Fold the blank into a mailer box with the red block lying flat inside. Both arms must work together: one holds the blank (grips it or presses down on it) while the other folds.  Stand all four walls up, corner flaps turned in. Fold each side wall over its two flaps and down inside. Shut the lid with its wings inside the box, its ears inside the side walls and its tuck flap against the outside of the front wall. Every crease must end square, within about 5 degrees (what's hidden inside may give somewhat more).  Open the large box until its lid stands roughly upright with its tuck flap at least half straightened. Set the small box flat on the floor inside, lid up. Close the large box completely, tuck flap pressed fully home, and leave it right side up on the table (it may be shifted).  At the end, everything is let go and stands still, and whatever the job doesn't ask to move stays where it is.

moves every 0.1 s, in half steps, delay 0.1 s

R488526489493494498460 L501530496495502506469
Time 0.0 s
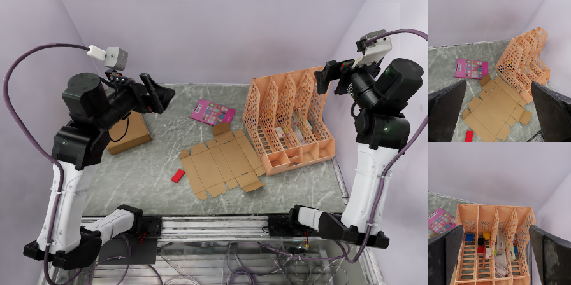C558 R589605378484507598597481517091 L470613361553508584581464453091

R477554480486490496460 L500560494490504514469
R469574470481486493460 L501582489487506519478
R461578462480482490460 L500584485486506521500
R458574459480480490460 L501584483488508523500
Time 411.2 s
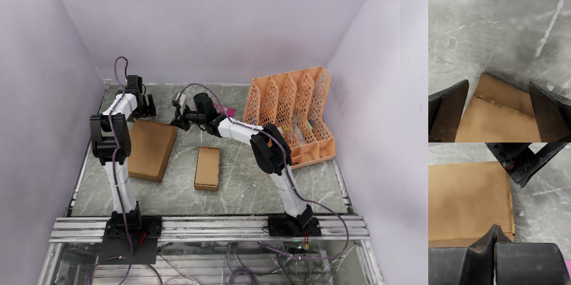C558 R462703398408530524525500597000 L426722417487588546596500527084

R515514501459516504509 L499498498495496497500
R518514503453518504500 L497498499495494497500
R518514503449520504500 L497500497492494496500
R517516501447520504500 L498508492488492495500
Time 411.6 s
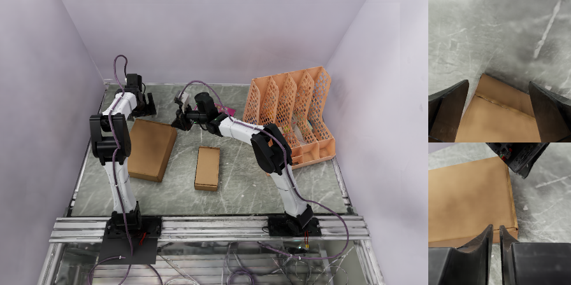C558 R464704398409533524531515594011 L426720418487587547596499528084

R515514500447520504500 L497514490486492496500
R513510502447522506500 L496516489486492496500
R513510502447522506500 L495516485486492496500
R512508505447522506500 L495514485486492496500
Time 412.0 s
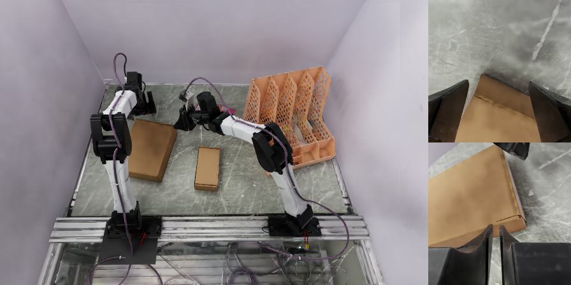C558 R466707398411538525539536585011 L426720419487588545596499529084

R510512505447522506500 L494510487486490496500
R506516506446524509500 L494510487486490496500
R502520506446524509500 L496512487486492496500
R500526506444526509500 L498510486486492496500
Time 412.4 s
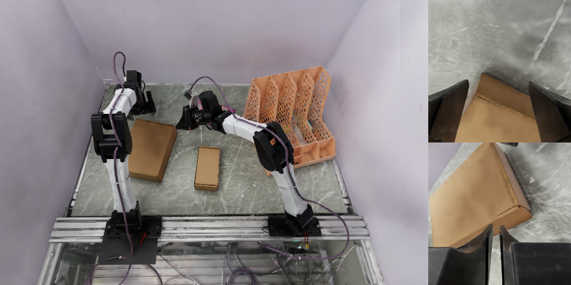C558 R469708398412541525546555570011 L426720419487590542595499532084

R498534507444526507500 L496508489488492495500
R499542509442526508500 L496508489488492495500
R501546510441526506500 L496508489488492495500
R501546510441528506500 L496510489488492495500
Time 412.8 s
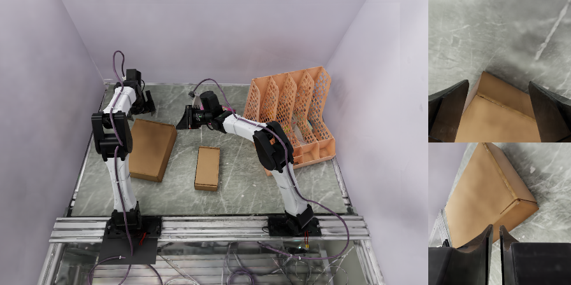C558 R469710398413543525550571549011 L425720419487591539594499535084

R501542510442528508500 L498510488489494497500
R501538508444528507500 L500510487491496497500
R499540509444528507500 L502508487491496499500
R501544508444528507500 L503508489493498498500
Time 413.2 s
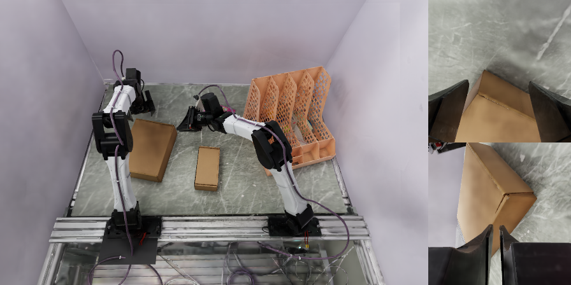C558 R470713398415546524552581527011 L425720419487592536593499537084

R502548508441528506500 L501506491
R503550510441528506500 L502506493
R501548508455520504500 L502506493
R495548506469512501500 L502506493
